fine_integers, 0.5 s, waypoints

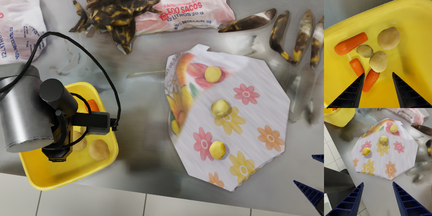R 285 -293 173, 35 57 -74, 85 -53 0, 61. L 299 206 74, -1 -2 -100, -98 -18 1, 58. Camera 207 -21 838, 24 3 -97, 13 -99 0
28510,-29283,17340,-23162,-12851,-8872,6137,29918,20567,7445,23932,-20031,147,5812

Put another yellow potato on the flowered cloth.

28515,-29275,17328,-23174,-12833,-8872,6233,29830,20393,2831,23998,-20046,90,5968
